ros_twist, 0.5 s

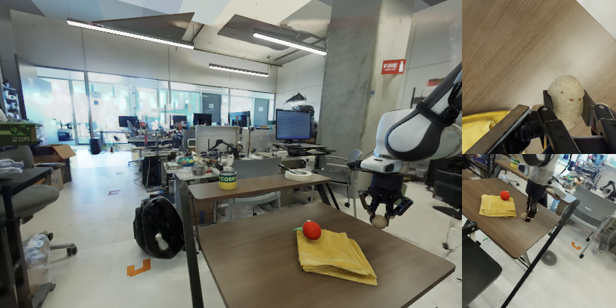R 585 -154 72, 1 0 -100, -74 -68 -1, 33. Camera 266 513 372, 90 -39 -17, -39 -92 3

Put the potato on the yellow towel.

twist: {linear: {x: 0.004, y: 0.111, z: 0.051}, angular: {x: 0.00, y: -0.01, z: -0.29}}
gripper: {position: 0.000}
